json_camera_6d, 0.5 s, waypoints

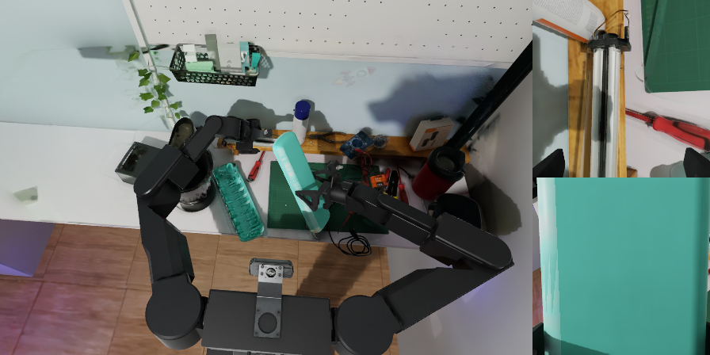R 123 20 986, -83 -23 50, 54 -56 63, 96. L -30 -134 1172, 48 11 87, -8 99 -9, 74. Camera 1149, 0 -50 -86
{"right": {"position": [0.123, 0.020, 0.986], "rotation": [-0.135, -0.797, -0.589, 0.536, -0.559, 0.633], "gripper": 0.096}, "left": {"position": [-0.030, -0.134, 1.172], "rotation": [0.875, 0.024, -0.484, -0.076, 0.993, -0.088], "gripper": 0.074}}

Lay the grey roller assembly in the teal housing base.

{"right": {"position": [0.149, 0.022, 0.999], "rotation": [-0.245, -0.880, -0.406, 0.703, -0.450, 0.551], "gripper": 0.084}, "left": {"position": [-0.019, -0.147, 1.195], "rotation": [0.913, 0.061, -0.404, -0.089, 0.995, -0.051], "gripper": 0.075}}
